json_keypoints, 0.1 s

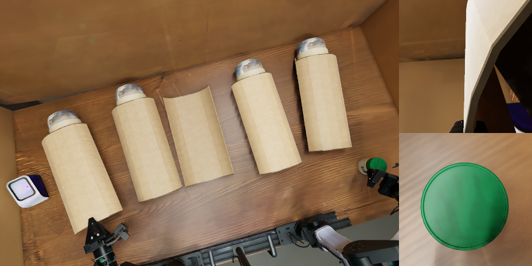R 119 -562 124, 41 -27 -87, -57 -82 -1, 101. L 257 461 162, 97 19 -13, -14 2 -99, 3. Camera 313 70 1034, 15 -4 -99, -28 -96 0
{"right": {"points": [70.0, -529.7, 228.3, 153.5, -512.7, 124.5, 84.8, -612.1, 123.2]}, "left": {"points": [139.9, 438.2, 178.3, 255.0, 461.4, 150.9, 258.2, 461.0, 173.3]}}

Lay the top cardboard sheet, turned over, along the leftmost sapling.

{"right": {"points": [70.2, -529.9, 228.6, 153.8, -512.5, 124.7, 84.9, -612.3, 123.4]}, "left": {"points": [137.5, 434.7, 168.7, 252.3, 455.5, 138.7, 255.6, 456.1, 158.4]}}
